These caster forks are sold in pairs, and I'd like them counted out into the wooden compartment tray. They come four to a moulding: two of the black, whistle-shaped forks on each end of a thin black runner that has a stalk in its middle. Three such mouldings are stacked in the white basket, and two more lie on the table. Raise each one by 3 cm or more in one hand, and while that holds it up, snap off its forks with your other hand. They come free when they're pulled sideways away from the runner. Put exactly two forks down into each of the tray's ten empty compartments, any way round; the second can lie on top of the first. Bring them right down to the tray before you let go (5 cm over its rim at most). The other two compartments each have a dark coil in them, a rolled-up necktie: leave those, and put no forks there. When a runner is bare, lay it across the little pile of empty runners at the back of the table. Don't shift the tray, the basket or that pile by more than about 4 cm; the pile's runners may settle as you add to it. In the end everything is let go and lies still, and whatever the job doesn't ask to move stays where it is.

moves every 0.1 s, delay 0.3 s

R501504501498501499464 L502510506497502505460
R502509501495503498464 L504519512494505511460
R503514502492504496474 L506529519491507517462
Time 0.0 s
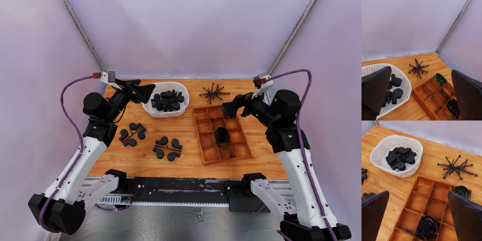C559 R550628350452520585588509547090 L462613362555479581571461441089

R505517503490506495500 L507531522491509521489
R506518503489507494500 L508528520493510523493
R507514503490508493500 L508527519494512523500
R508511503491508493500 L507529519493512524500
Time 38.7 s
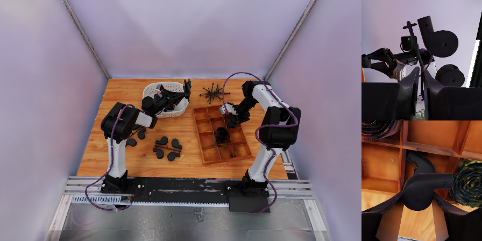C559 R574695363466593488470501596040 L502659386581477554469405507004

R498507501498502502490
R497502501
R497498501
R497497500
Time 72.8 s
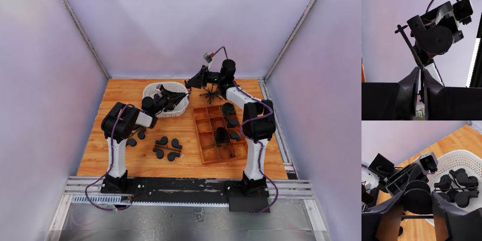C559 R505649397401497517514547587040 L501659386581475554468405504004

R504484540510509504490 L508519488494508506497
R509485536510512504490 L512520483494511506497
R510484536510513504490 L513521481494512507497
R525480536510514504490 L514521481494513507497
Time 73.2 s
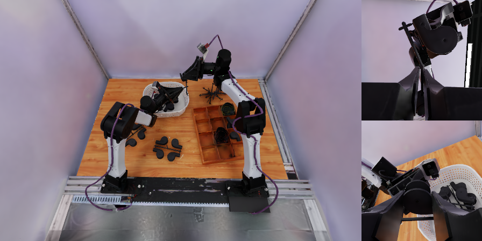C559 R499643402400495505503540592040 L498654391573470561464407497004

R540476535510514504490 L514521480494513507497
R542476534511515504490 L514522480494513507497
R555477529511514501490 L514522480494513507497
R566478524512515499490 L512522481494513507497
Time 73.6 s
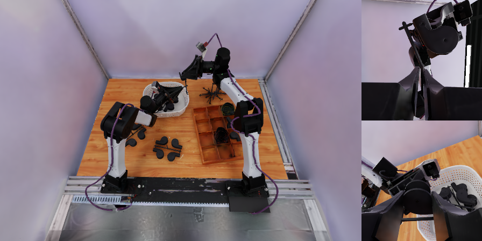C559 R499642403400495503501540592040 L497654391572469562463407497004

R563478525512516499490 L511522482494512507497
R567476524513517498490 L509520482495512507497
R560471528515518499490 L503517486496509505497
R564478520516517494490 L500517488496508505497
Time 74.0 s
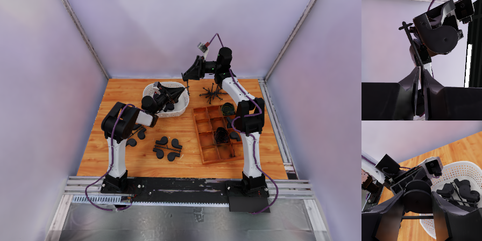C559 R502644401400497499498542591040 L500655390574471560464407499004

R562491506513514489490 L497514493496505504497
R537507485507506485490 L497510496497503503497
R521519470503500482490 L499506499
R520528464500498480490 L500503500
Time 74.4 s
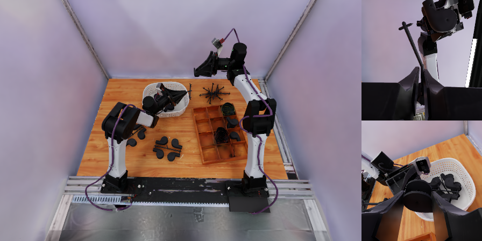C559 R520639406401499511510533594040 L502657386580474555467406503004

R525534462498498479490
R530540458497498477490
R533552456495498475490
R535560459491499476490 L500498501
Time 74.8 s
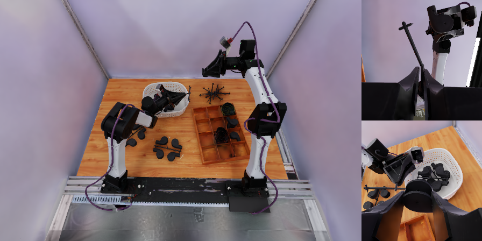C559 R527637401402511514517523596040 L502659385582477553469405506004

R535558460491498476490 L500497501
R533546459494497477490 L500497500
R529528461499497479490 L500497500
R529520460502497480490 L500497500
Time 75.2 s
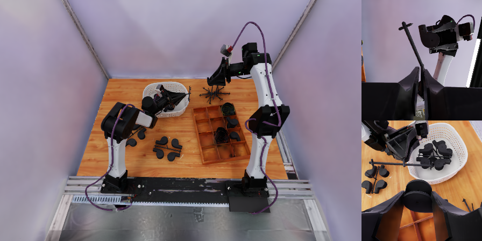C559 R534646390405530513519520596040 L502660385582478553470405507004

R530518462503497480490 L500497500
R529521467501497481490 L500497500
R530526469500498480490 L500497500
R530530469499498479490 L500497500
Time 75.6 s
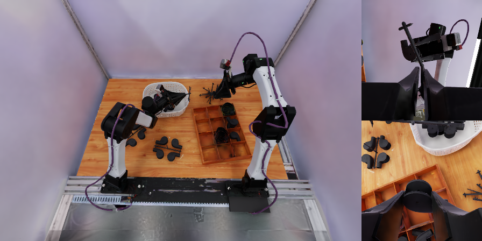C559 R541655378413548509520519596040 L502660385582478553470405507004

R530530470499498480490 L500497500
R531527473501498480490 L500497500
R532527475502498480490 L500497500
R531529475502498480490 L500497500
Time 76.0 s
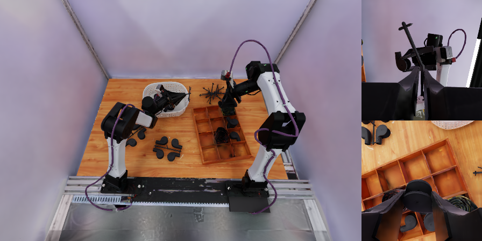C559 R548661367422563506521516597040 L502660385582478553470405507004

R531531476502498480490 L500498500
R531532477502498480490 L500498500
R531534477502498480490 L500498500
R530537479501499481490
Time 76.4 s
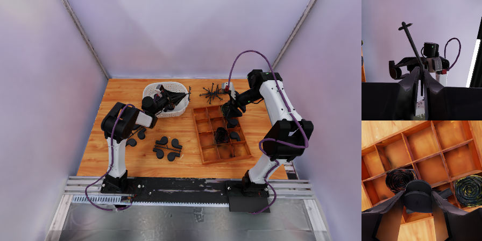C559 R555668357434575505520511597040 L502660386582478553470405507004

R529539481501499481490
R527538484501499483490
R522529491501499486490
R517526498502499490490
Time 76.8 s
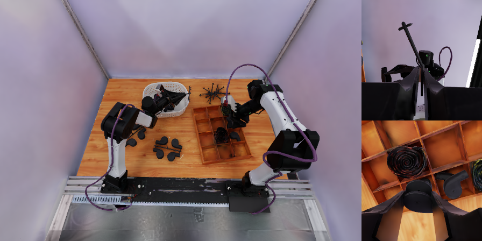C559 R562678347448585504520507598040 L501660386582478553470405507004

R512524503502499493490
R509525503500500495490
R507523503500500496490
R506519504
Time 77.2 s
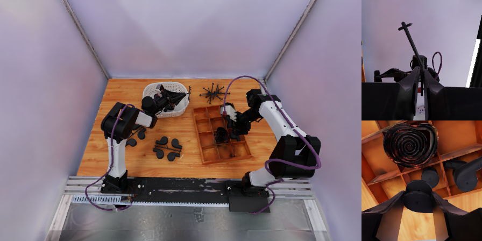C559 R567686342458590505519503598040 L501660386582478553470405507004

R505518502
R505516501
R505515501
R505515501498500498490
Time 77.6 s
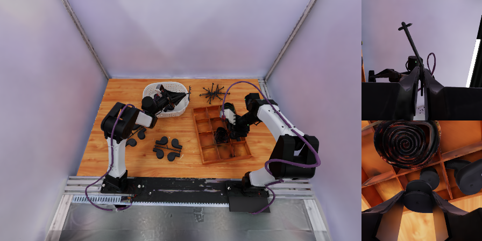C559 R568692342460591506519501598040 L501660386582478553470405507004

R505515500497500498490
R505513500497500498490
R505511499497500498490
R504510499496500498490
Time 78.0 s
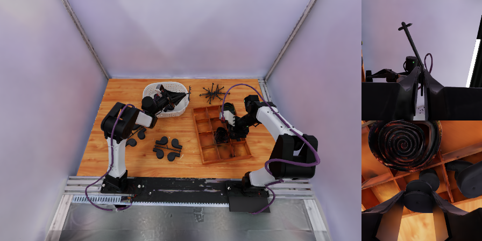C559 R568694342460591508519500598040 L501660386582478553470405507004

R504509498496500498490
R504508498496500498490
R504508498496500499490
R503508498496500499490
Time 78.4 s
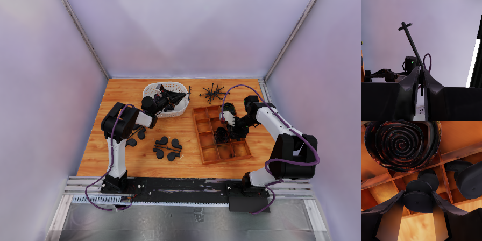C559 R568695343461592508519499598040 L501660386582478553470405507003

R502507498496500499490
R502504499
hold
hold
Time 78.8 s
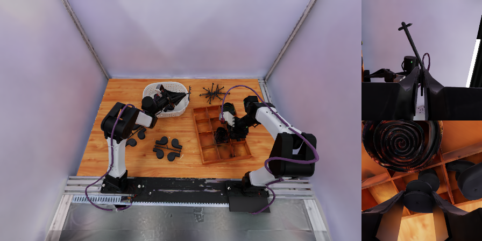C559 R569697342462592506518501598040 L501660386582478553470405507003

hold
hold
R500498500
R500498501
R500498501
R500498501
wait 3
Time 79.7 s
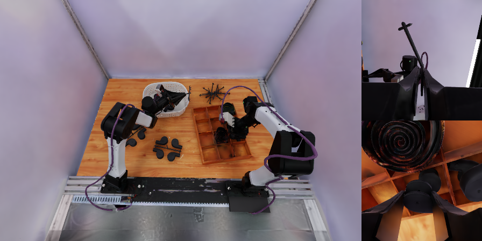C559 R569698342462592505519502598040 L501660386582478553470405507003

hold
R498501501
R497502502
R497505502
R497509502
R497509501500500500514
R497508501500500500510
R497507500500500500510
R497506499
R497506499
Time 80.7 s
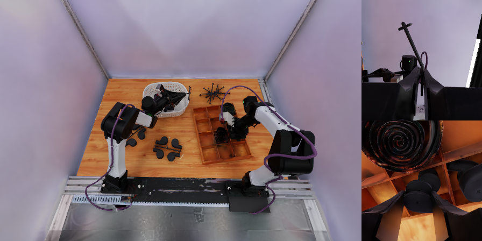C559 R569698343462593505519502598045 L502660386582477553469405507003

R497506499
R498491499 L500498499500498505497
R498476499499501501500 L500497498499496510497
R498473499 L500497498499496510497
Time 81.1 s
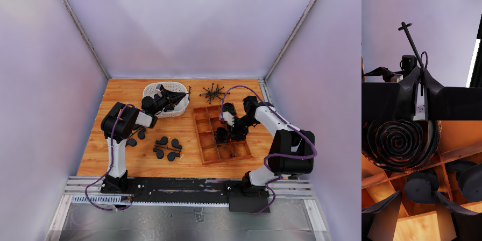C559 R569698343462592506519502598050 L502660386582477553469405507003

R490464506498505503500 L500500498498494514497
R482462509495509505500 L500513498495493517497
R475459512493512506500 L501524500491492520497
R469464516490515508500 L500526499490491523497
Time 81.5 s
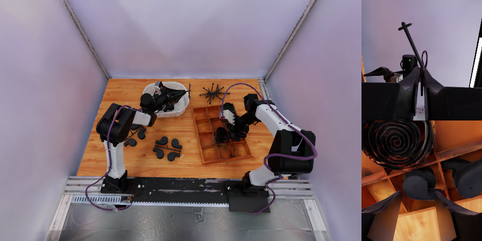C559 R569694345462592506519501598050 L501653385581478554472404502003

R465470515488517510500 L501527498490491524497
R467475512487517510500 L501530498490492523497
R466476513487518511500 L500533498490492524497
R464475515488519512500 L499534499490491525497
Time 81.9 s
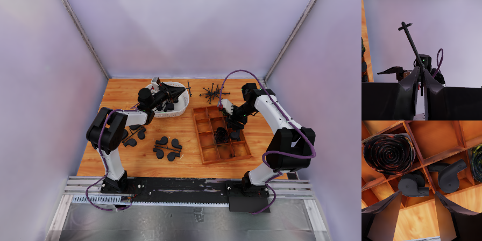C559 R564684352461592508528503596050 L501649385580488559485401500003

R467477514489517511500 L500531499491492523497
R464477515489518511500 L499525498494492524497
R463476517488518512500 L499523498495492524497
R466478515489517511500 L498524498495493522497
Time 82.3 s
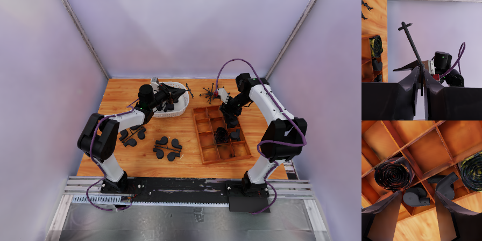C559 R556678359455589507542514590050 L500652384576505565502400505003

R464478517489517511500 L497527498494493523497
R463478516488518511500 L496529497494492524497
R465478515489516511500 L495528497494493523497
R463478515489517511500 L495529495495492524497
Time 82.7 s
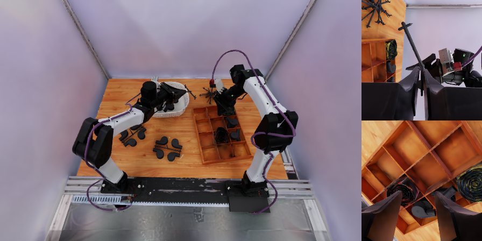C559 R547674366450586508554523581050 L501653383569518570518402508003

R462479515488518512500 L494530495495492524497
R465480513490516511500 L494529496496493522497
R461481513489517511500 L493530496496493523497
R458483512488518511500 L492530496496492524497
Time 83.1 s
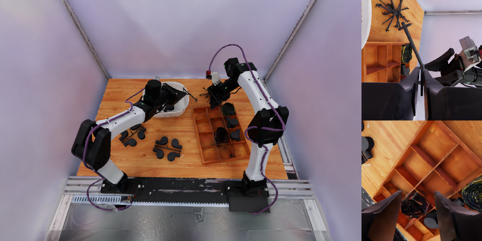C559 R539670374446583510564533570050 L501657383560532573534407512003

R461483512490516511500 L492528497496493522497
R461493501492513510500 L493528496495494520497
R465500493494510508500 L492530497495495517497
R467504492497508507500 L492531498495495516497
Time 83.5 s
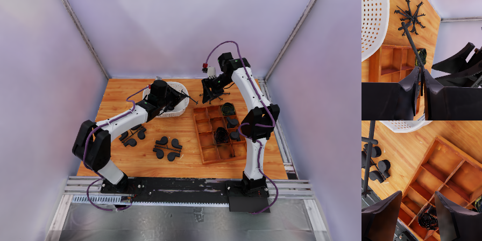C559 R529667379441580513571543556050 L501660382550541576548414516003

R470494494501506507500 L494531497495496515497
R478479500507505507500 L495529497495498512497
R483473501509504507500 L497526498495499510497
R483473497509502506500 L500524497495500508497
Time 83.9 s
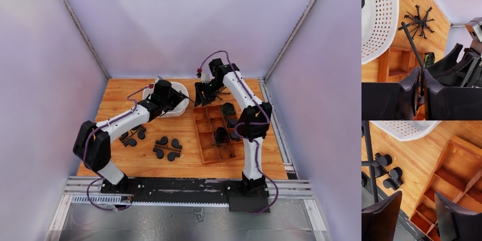C559 R520675376441580507575552542050 L500661381541546578556419518003

R482476494508500506500 L501525497495501507497
R481478492508499505500 L501525497495501507497
R480478490507498506500 L502523497496501506497
R480478489507498506500 L503521498496501505497
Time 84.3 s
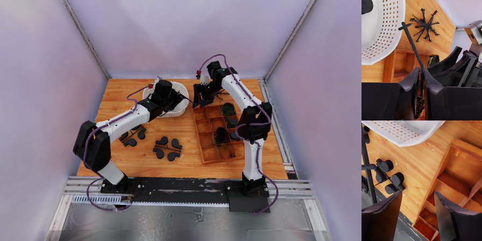C559 R518677377440580511576552539049 L498662382538548579559421520003

R478475488506498507505 L503516498497500504497
R476471488506497507505 L502511499498500503497
R475466489506497508500 L501506499
R475463489506497509500 L502504500
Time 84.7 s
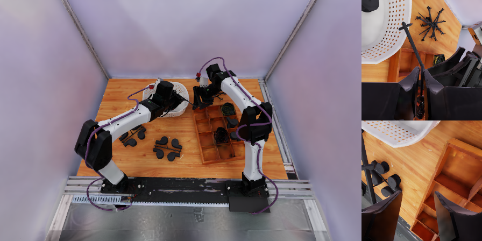C559 R518681376442581512578550538049 L498666381536552577562424522003

R475463488506496510500 L503504500
R475463488506496510500 L503504499
R475463488505496510500 L503504499
R476463488505496509500 L503504499
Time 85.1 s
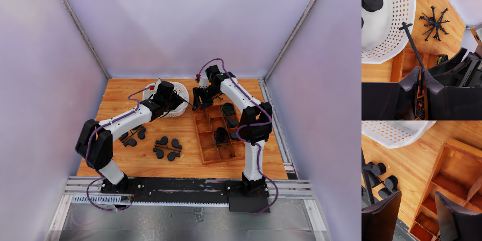C559 R519682376444582513579548538052 L498667381535553577563426522003

R476463488505496509500 L503504499
R476463488505496509500 L503504499
R485473492504497508500 L503504499
R492480496503497506500 L503504499
R494483496503497506500 L503504499
R499487499503498505500 L503504499
R502492501502498504500 L503504499
R504494503502498503500 L502502500
R504495504502498503500
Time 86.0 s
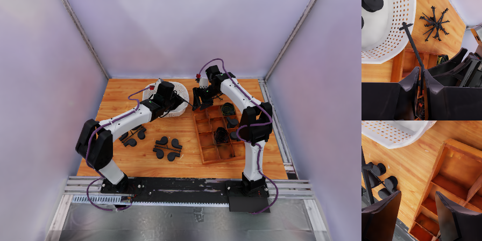C559 R519683376444582513579548538052 L498667381535553577563426523003

R503496503501498503500 L500498501
R504498504 L499497501
R506500504501499502500 L498496501
R507502505 L498496501
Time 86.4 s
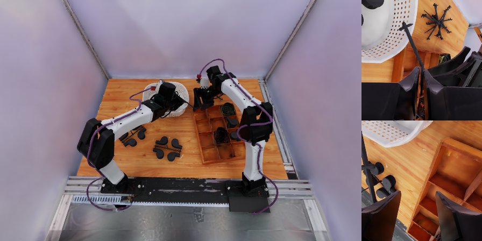C559 R520683376444582513579548538053 L499669381535554576564427523003

R507503505500499501500 L498496501
R506504504 L499496501
R504502503 L500497500
R502499502 L500497499
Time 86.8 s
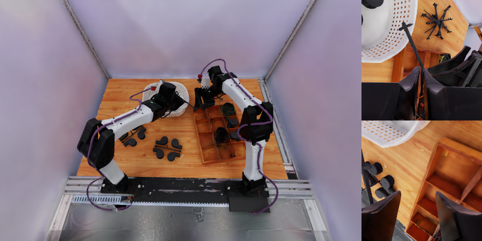C559 R521684377444582513579548538053 L499669381535554576564427523003

R501495502 L500497499
R501495502 L500498499
R501495502 L500498499
R500495502 L500498499
